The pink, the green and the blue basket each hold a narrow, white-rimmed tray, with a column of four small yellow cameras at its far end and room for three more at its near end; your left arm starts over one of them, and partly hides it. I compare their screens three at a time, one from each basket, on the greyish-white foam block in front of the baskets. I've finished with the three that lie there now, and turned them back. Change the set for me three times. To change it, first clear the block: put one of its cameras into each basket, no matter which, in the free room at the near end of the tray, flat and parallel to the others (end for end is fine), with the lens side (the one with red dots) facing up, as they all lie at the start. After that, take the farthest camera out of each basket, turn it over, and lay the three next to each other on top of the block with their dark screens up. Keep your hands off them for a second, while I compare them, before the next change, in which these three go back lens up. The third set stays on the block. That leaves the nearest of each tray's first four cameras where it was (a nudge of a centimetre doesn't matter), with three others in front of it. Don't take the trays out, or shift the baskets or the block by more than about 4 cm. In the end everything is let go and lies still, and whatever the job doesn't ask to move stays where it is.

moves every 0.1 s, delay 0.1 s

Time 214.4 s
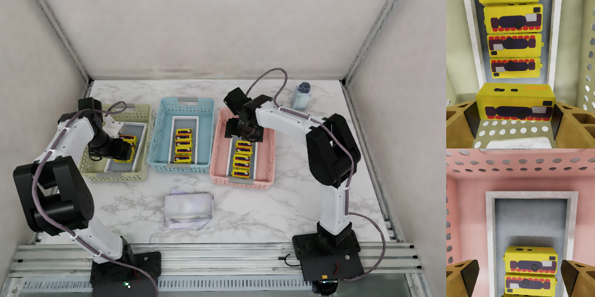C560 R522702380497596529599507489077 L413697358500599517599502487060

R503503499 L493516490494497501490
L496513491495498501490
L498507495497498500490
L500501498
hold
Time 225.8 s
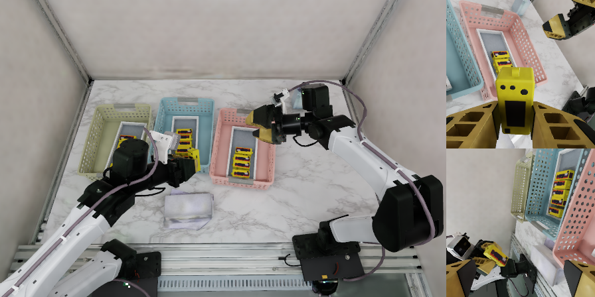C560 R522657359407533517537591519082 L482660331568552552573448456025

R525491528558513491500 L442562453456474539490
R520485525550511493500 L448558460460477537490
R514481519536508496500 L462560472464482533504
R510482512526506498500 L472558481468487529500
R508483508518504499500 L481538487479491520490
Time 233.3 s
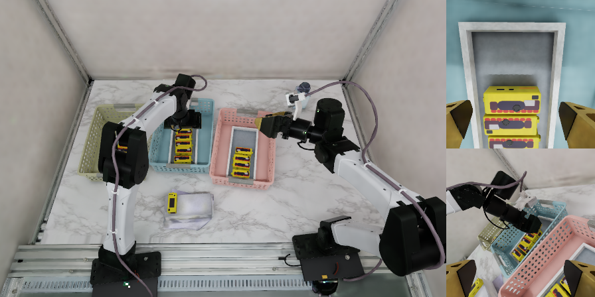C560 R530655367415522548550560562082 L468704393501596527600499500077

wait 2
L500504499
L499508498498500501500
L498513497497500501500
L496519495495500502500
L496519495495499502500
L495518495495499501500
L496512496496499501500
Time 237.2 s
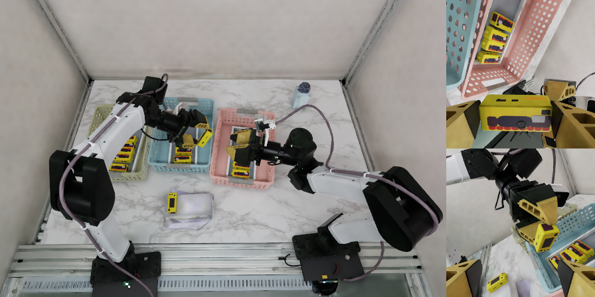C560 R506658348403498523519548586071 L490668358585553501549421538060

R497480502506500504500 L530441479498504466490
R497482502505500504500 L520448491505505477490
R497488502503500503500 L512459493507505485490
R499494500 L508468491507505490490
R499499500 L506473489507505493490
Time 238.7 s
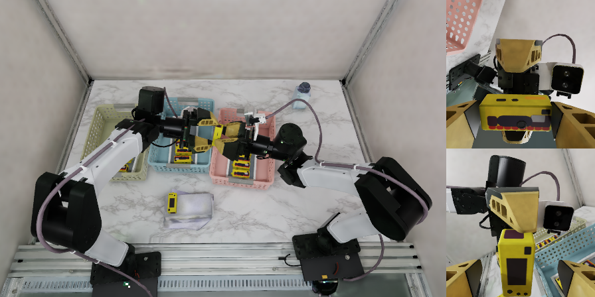C560 R498651350403491522516545588071 L499652351598520498519412543060

R500504502 L500501502
R500504501 L500501502
R500504501 L500501502
R501503501 L500501502
R500503501 L500501502
R500503501 L500501502
R500502500 L500501502
L500501502
L500502502
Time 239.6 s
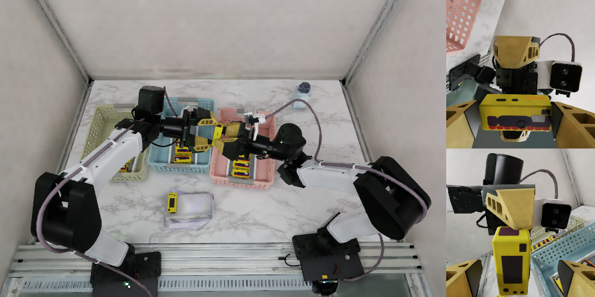C560 R498652350403492523517545588071 L499652351598520498519411542060

L500503501
L500503501
L500503501
R501501500500500499460 L500503501
R501501500500500499460 L500503501
R501500500500500500466
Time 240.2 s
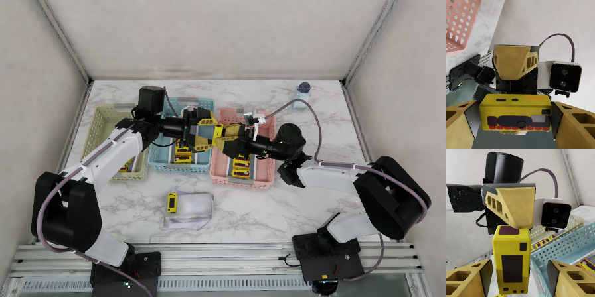C560 R498653350403493523517545588042 L499652351598520498519412543060

R501499500500500500485
R501498501500501500492 L500498498
R501498500500500500493 L500498498
R501498500500500500493 L500498498
L500498498
L500498498500501499523
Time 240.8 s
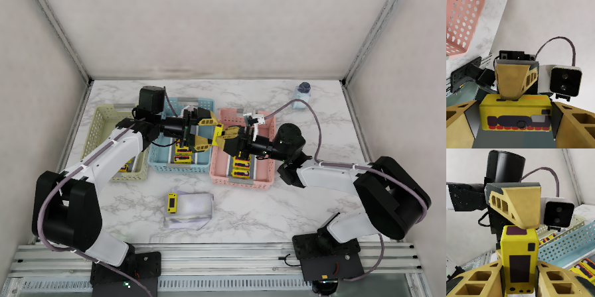C560 R498653350403493522517545588025 L499653352598521499520412542060

L500498498500501499523
R500498500 L500498498500500499516
R501495500
R501494500502500502504
R501494500
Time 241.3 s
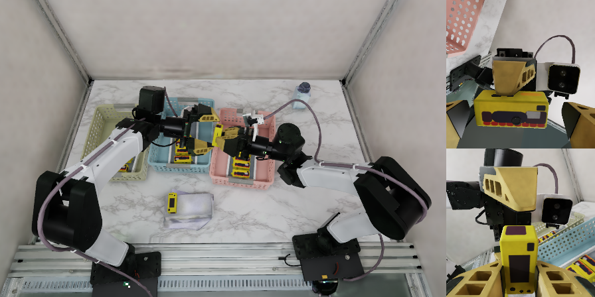C560 R498654350403495522517546587025 L499652352598521498519412543082

R514496497502500501490 L485497500
R528498493 L471495500
R524504487497502497504 L462498502503501505495
R512517479491501491500 L459499506507501510495
R490531472480504480500 L452510511512503521500
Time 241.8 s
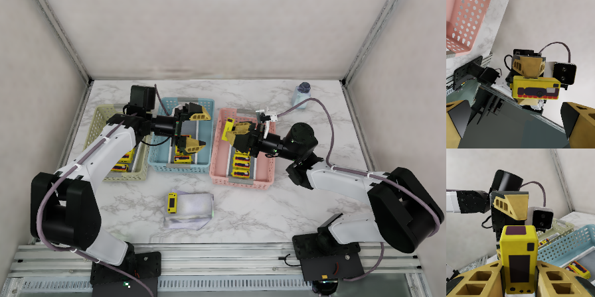C560 R505648350404491527521543588025 L492651354598522500520411541079

R478545470472509471500 L443530513512504531500
R470553469464515462500 L428546518514503542500
R471557474462520456500 L418552516515504549500
R476564475459525451500 L413552515517506553500
R481574476458527447500 L410551517517507555500
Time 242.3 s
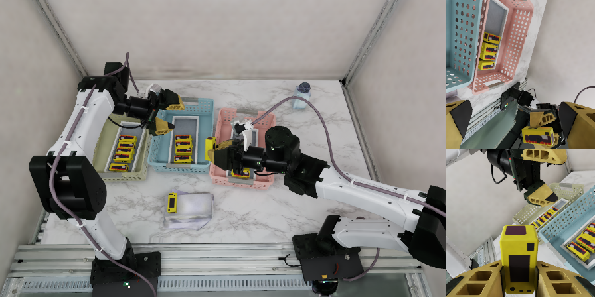C560 R491649334408525530539557572025 L468655367583554513552417519078

R486582473457528444500 L408551521517506556500
R491580469458528444500 L405550526518505556500
R497572466461527446500 L403547530519504556500
R501565463463525448500 L401545536521504556500
R509567466468522452500 L410544532517503551500
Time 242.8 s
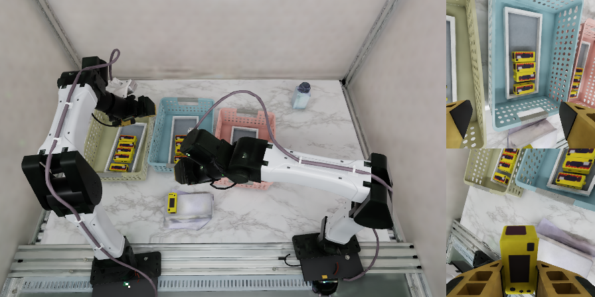C560 R474664324444580522582549531025 L438670377540587530591459499078

R516570468472518455500 L419536531516503545500
R525572473479512460500 L439537524509503533500
R526569477484508466500 L455545517501502524500
R525551480488505475500 L470557509492502515500
R520534482491503483500 L479572503485501509500
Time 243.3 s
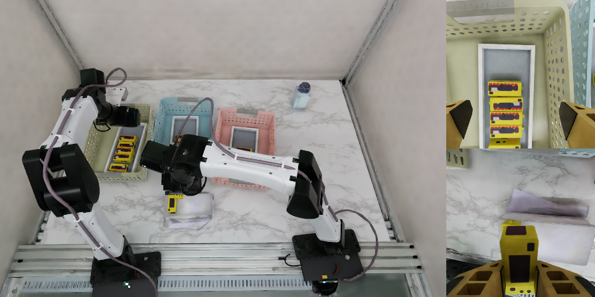C560 R471682319480598508598519507025 L418686386507591541600496492078

R515522484493502488500 L484561497486500506500
R512519486494501490500 L486541494490500506500
R512519486494501490500 L487519495495500506500
R512519486495501490500 L487511496497500506500
R511518488495500490500 L488511495496500506500
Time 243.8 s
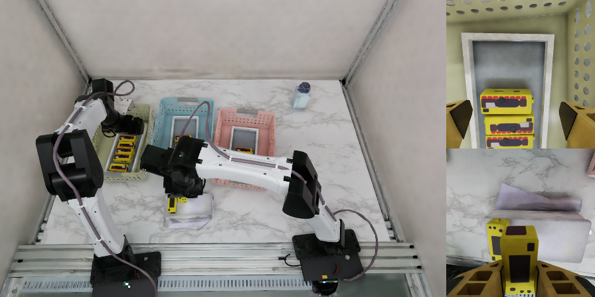C560 R473685318486599505599514505025 L417701387506595531600497491078

R508515491496500492500 L488512494496500506500
R506509496498500495500 L488512494496500505500
R503502499 L488512494496500505500
R501498500 L490511494496500504500
R500498501 L492511494496499503500
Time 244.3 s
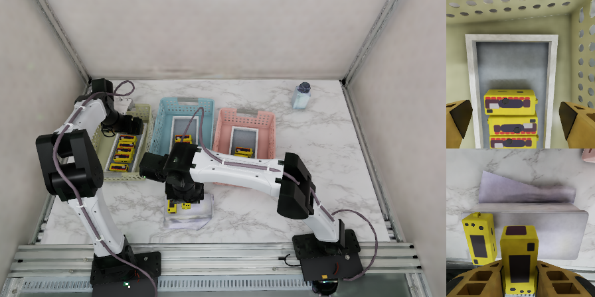C560 R476689315494600501600506504025 L415701387504595531600499490078

R500498501 L496508495497499502500
R500498501 L499504497
R500498501
R500498501
R500498501
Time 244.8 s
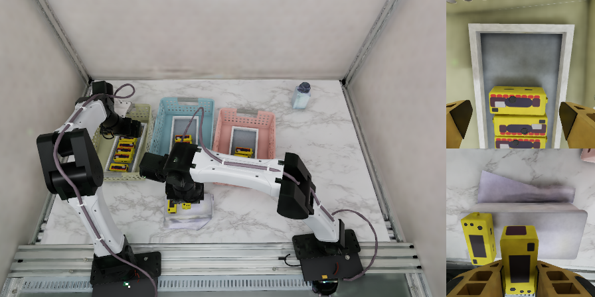C560 R476689315494600501600506504025 L414704386501596528600502491078

R500498501
R499498501
hold
R501505500500500499500 L501503499499500499500
R502512499499500497500 L501508498497500499500
R503520498498500494500 L500513497496500499500
R504529497496500491500 L500516497495500499500
R505530497496500491500 L499514497495501499500
R504526497497500492500 L499512497496501499500
R504515497497500495500 L499506498
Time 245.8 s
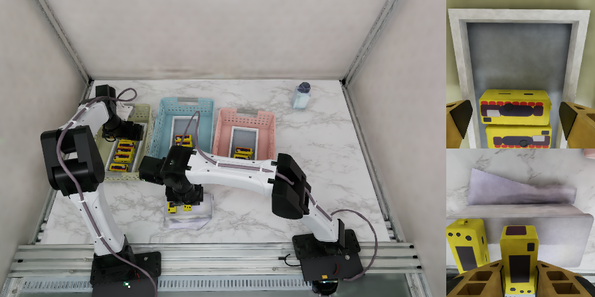C560 R476694315499600499600501504025 L414710385502597523600500491077

R503509498498500497500
R503509498498500497500
R503509498498500497500
R503509498498500497500
R503509498498500497500
R503508498498500497500 L498500500499500500474
R503505499 L498500500499500500474
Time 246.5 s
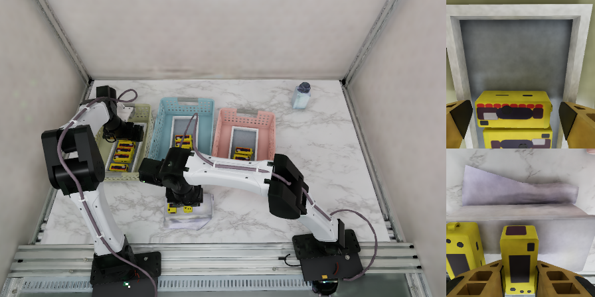C560 R476696314501600498600499504025 L414711384502597522600500490071

R502502500 L499498501500500500487
R501500500500500500490 L500497501501500500492
R501499500 L501497501501500500492
R501499501500500500504 L501497501501500500492
R501499501500501500514 L501497501
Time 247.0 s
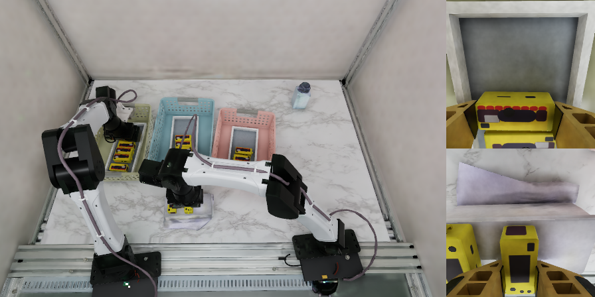C560 R477697314502600497600498504025 L413711385502598522600500490060

R501499500500501500512 L501497501
R501499500500500500507 L501497501
L501497501
L500497501
L500497501
L501480508505500501490
L501463515509499501490
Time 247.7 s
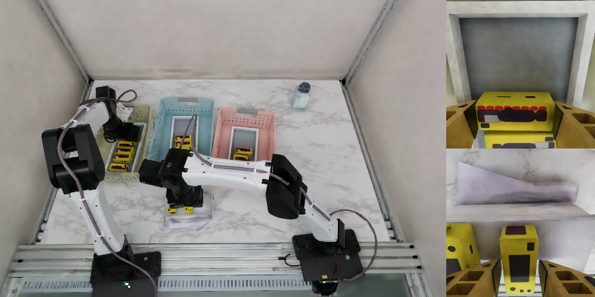C560 R477697314502600497600498504036 L413711385502598522600500490060

R500481500502500505500 L500435517516499503490
R500463500503500510500 L500410515522500504490
R503444504506499517500 L508403508521499500490
R504426507510498524500 L516408504518498496490
R508429517517493532535 L538434492506498485490
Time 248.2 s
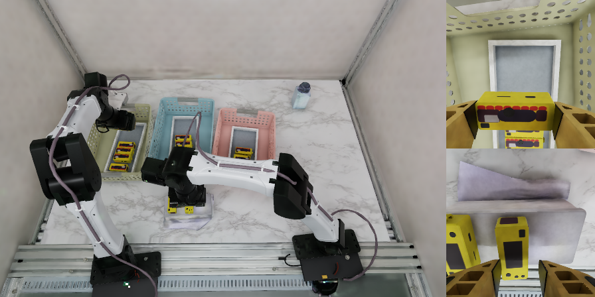C560 R479691313498600498600502504036 L413689388499593537599504491060

R510442526523489537535 L557458478494497474490
R514456538531485541518 L580471466484498463490
R510458550537483546500 L593472459479498457490
R505451555542481551500 L599471455476497453490
R500441557545480555500 L601473452474496450490
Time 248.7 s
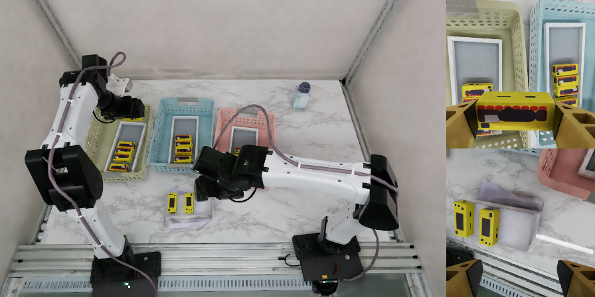C560 R497680319464592515592533522070 L432672382526591531597475494060

R499433555547478557500 L601473451472495449490
R500427551548476557500 L601469452472495449490
R502422545549474557500 L600465451472496449490
R504416539552473557500 L599458451473496448490
R499415530550473552500 L596453456475495448490
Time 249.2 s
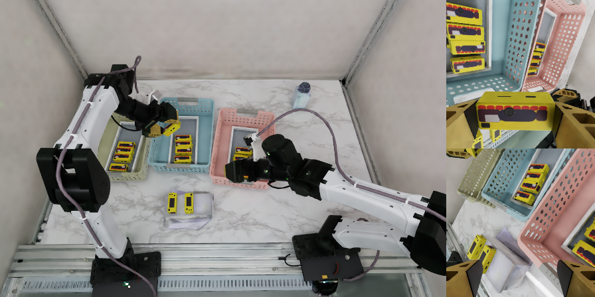C560 R509676339422553535563559551070 L467667365570571506569430516060

R499415523550475549500 L593449462478495448490
R489423517544479540500 L574452474483496456490
R482433511538483532500 L555454484489498463490
R485440502532487525500 L533458496496500474490
R491445496526491519500 L518465499501501482490
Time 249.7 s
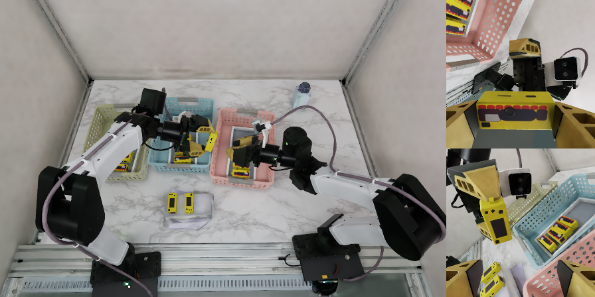C560 R507666350405513529531558575070 L496661351594533499530415544060

R498447494522495516500 L509470499503503488490
R499456495518497513500 L505479494503503492490
R500463497514498510500 L503484491503504494490
R501467498512498509500 L503486490503504495490
R498471499511499508500 L502489492503503496490
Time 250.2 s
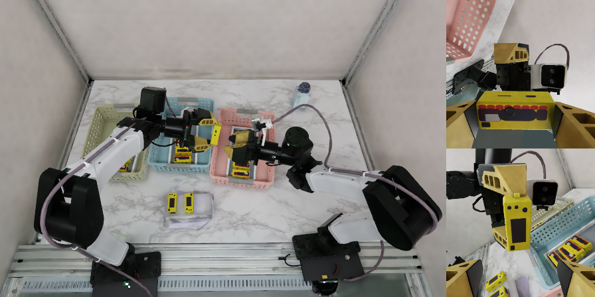C560 R505660349403501524521551583070 L499655353597524500521413545060

R495473501510500507500 L502493494503503497490
R484476504509500506500 L502497497
R474478508507501505500 L501500498
R476481507506501504500 L501502499
R486485507505502504500 L501502500
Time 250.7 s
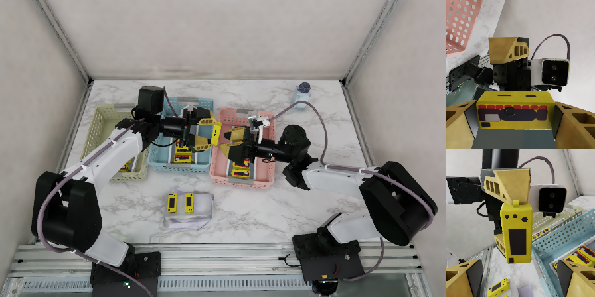C560 R500656348402497521517548586070 L499652352598520498519411543060

R496486507505504504500 L501503500
R498488507505504504500 L500503500
R498487507505504504500 L500502501
R498487506505503504500 L500502501
R497489505504503503500 L500502501
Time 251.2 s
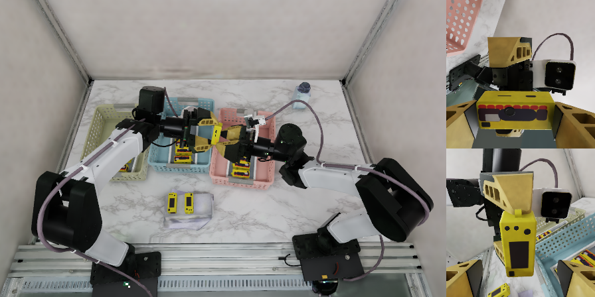C560 R499655349402496521517547586070 L499652351598520498519412543060

R498491503504502502500 L500502501
R499495501
hold
hold
hold
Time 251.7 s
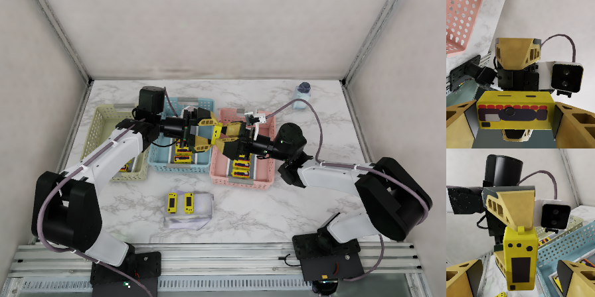C560 R498652350403492524518545588070 L499652351598520498519411542060

hold
R498500500500498502500
R496499502500497505500
R496498501500497504500
R498496499499497504500
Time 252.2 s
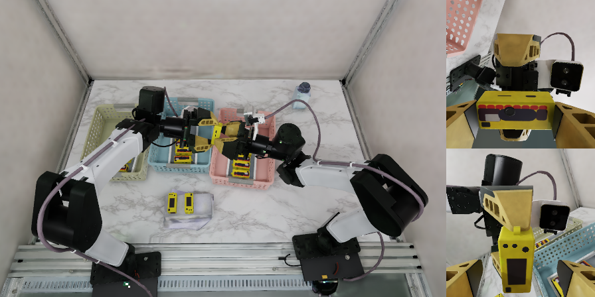C560 R497653351403491524517544588070 L499652351598520498519411542060

R500492496500497503500
R500493496500497502500
R500497496499497501460
R500499496498497501460
R500499497498498501467
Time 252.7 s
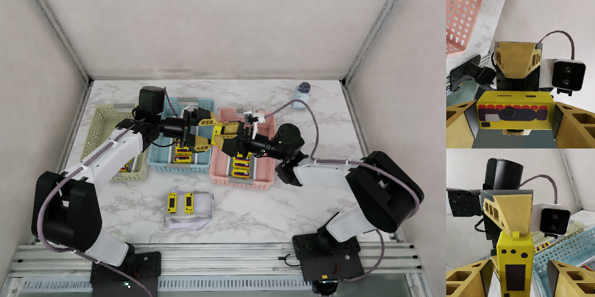C560 R497652352403489523516543589042 L499652351598520498519411542060

R500500498499498500486
R500501499499499500493
R501501500500500500493
R501501500500500500493
R501501500 L500501501499499500523
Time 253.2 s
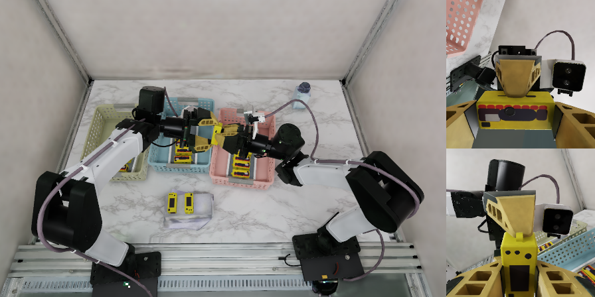C560 R497652351403488522515545588025 L499652351598520498519411542060

R500501499500500500504 L500501500499499500523
L500501500499499500516
hold
L500498501
L500497501
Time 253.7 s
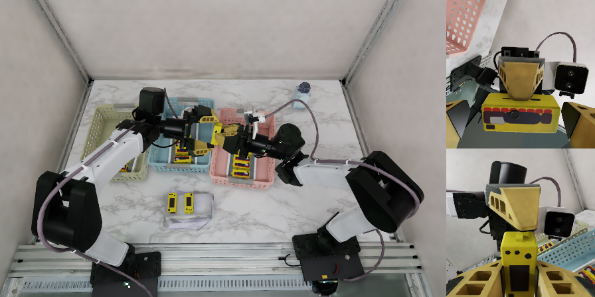C560 R497651351403488521514544588025 L499653351598521498519412543082

R514504498 L486495501
R528506494 L471492500
R527509489496502495500 L461494500503502505500
R520506484493503492500 L456491501506503509500
R503509476486506483500 L446495501511507519500
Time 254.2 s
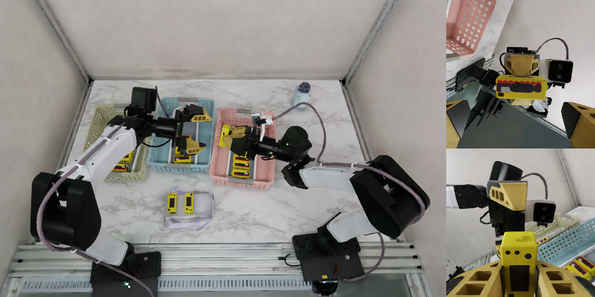C560 R503653351403490524517546587025 L492653354597524502522412542082

R493526471477510473500 L435509497512509529500
R486543469467516462500 L418521496513509541500
R487550475463522455500 L405525493515510549500
R493558478461526449500 L400524489515512553500
R501564476460528445500 L401524487513513554500
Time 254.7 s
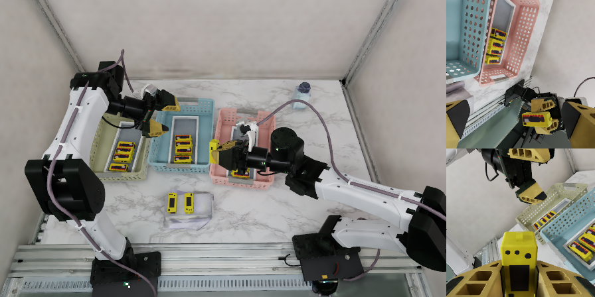C560 R494652335406521527534560573025 L464653363580559511557420519082

R507568475460529443500 L401525491513512554500
R513570473461529442500 L399525496513511554500
R518564470463528444500 L400521500514510553500
R522555467466526446500 L402514504516510552500
R526552470471522451500 L425505503514509541500
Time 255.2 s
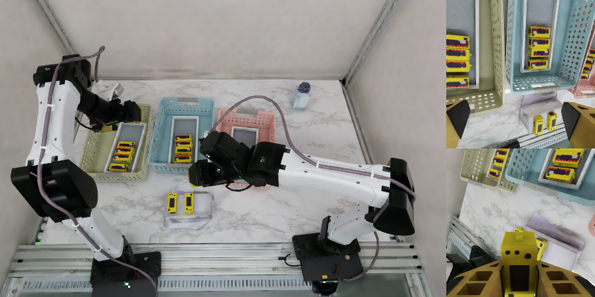C560 R482667324442579520580551531025 L429663365531593521595468501082

R530552473476518455500 L445496503512507531500
R535553480483513461500 L467491503509505519500
R534551484487508467500 L480491500505504511500
R530533487492504476500 L487491497503502507500
R525516489495502484500 L490492496502502505500
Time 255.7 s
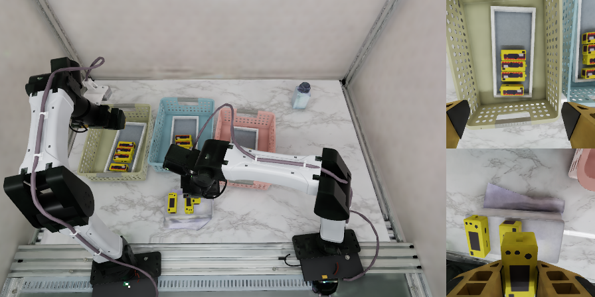C560 R483686318480598505598519506025 L414665367506595530600496492082

R521503491497501489500 L492492495502501504500
R519499492497501491500 L493492494502501503500
R518499492497500491500 L494492494
R519500492497500491500 L496494496
R518502492498500491500 L499498498
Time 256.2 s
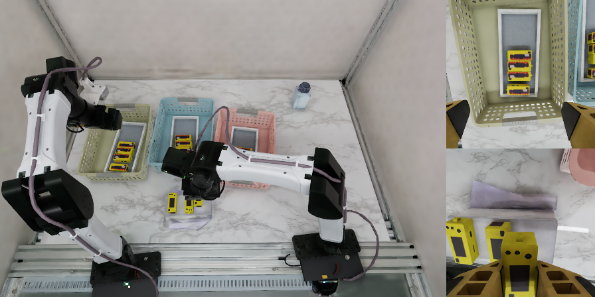C560 R484688318485599504599515504025 L412663366503595532600499491082

R516503493498500492500
R513503495498500494500 L501502499
R509502498499500496500 L501502499
R505501500
R502501501
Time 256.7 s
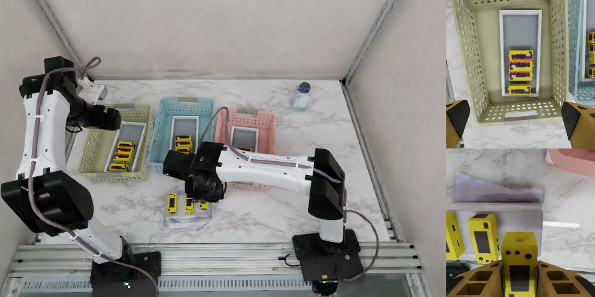C560 R488688316491600502600509504025 L412662366503595533600500491082

hold
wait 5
R500507502500500498500
R501514502500500496500
R502522502500500494500
R503526503500500493500
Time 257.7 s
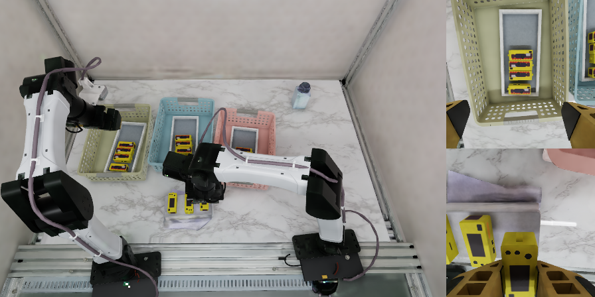C560 R489691315495600501600505504025 L412663366503595532600500491082

R503521503501500494500
R503516504501500496500
R502509504
R502505504
R502505503
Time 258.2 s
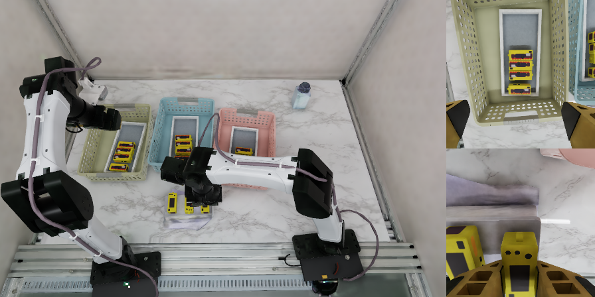C560 R489696315500600499600500504025 L412663366503595532600500491082

R502505503
R502505503502500499490
R502505503502500499504
R502505502
R502504502
R501502501501500500514
R501501500500500500511
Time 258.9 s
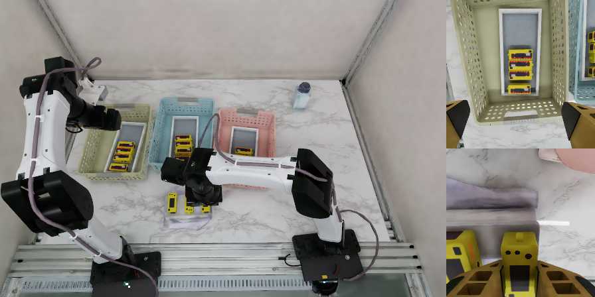C560 R490697316501600501600499504027 L412663366503595532600500491082

R501500500500500500507
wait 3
R499482500501500505500
R498465500503500510500
R500452501504500513500
R502441502505500517500
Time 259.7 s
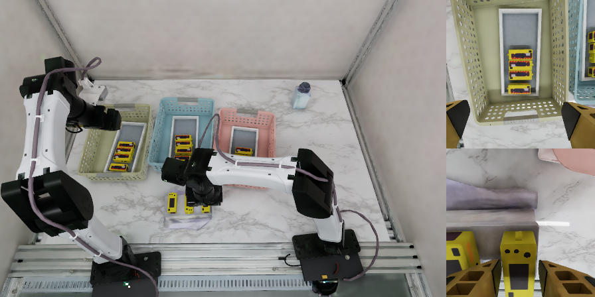C560 R490696316499600502600501504036 L412663366503595532600500491082

R519442509504500514500
R536451516502500509500
R542463519501500504500
R543471515
R529480504499497500500
